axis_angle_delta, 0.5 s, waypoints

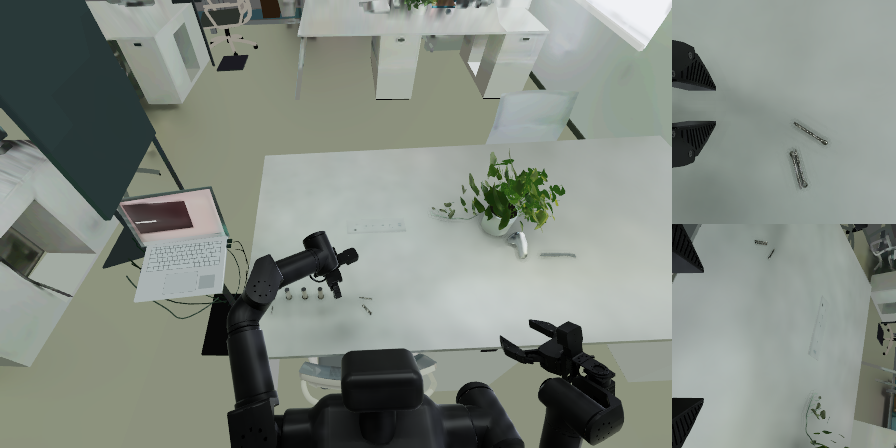R 272 -449 272, 75 31 -59, 39 -92 0, 108. L 521 76 83, 2 -7 -100, -94 -35 1, 29. Camera -95 66 1234, 64 0 -77, -4 -100 -3

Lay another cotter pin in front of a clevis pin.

right gripper: 10.8
left position: 0.9 -11.8 -3.8; rotation: -0.43 -0.04 -0.90 35.3; gripper: 3.0
